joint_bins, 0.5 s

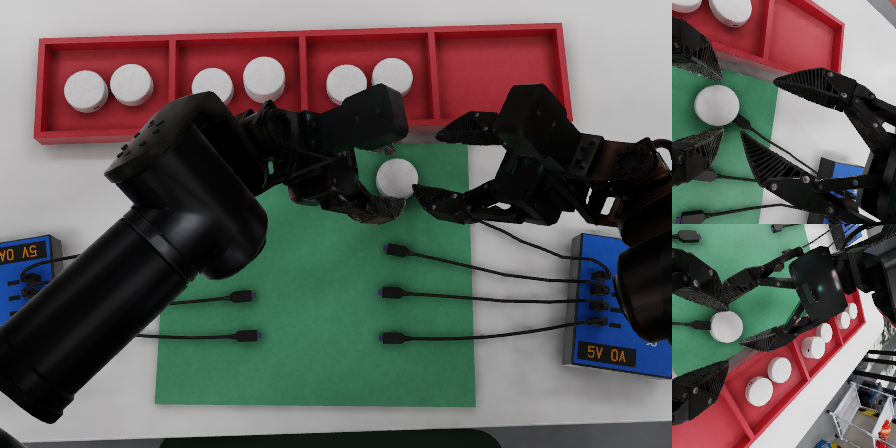R joints -31 -32 32 -91 -8 40 50, 537 -102 74, 30 65 -70, 90 -43 0, 59. L joints -53 13 -63 -64 11 35 -47, 536 -69 22, 11 -61 -79, -98 -18 0, 56. Camera 298 4 842, 21 -1 -98, 1 -100 1

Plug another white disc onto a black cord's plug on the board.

98 154 137 170 138 136 122 164 127 141 131 102 133 143 126 159
